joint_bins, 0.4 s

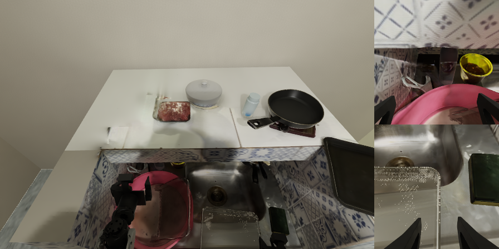R joints 47 -4 0 115 -9 -16 -8, 283 -255 227, 78 -9 -62, -12 -99 0, 40. L joints -30 3 4 -125 4 26 0, 453 256 415, 93 2 -35, 2 -100 0, 89. Torso joints -100. Base. Camera 159 60 1032, 69 0 -72, 0 -100 0

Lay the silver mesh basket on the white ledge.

129 128 128 127 128 130 128 113 128 128 128 128 128 128 128 253 128 128 128 128
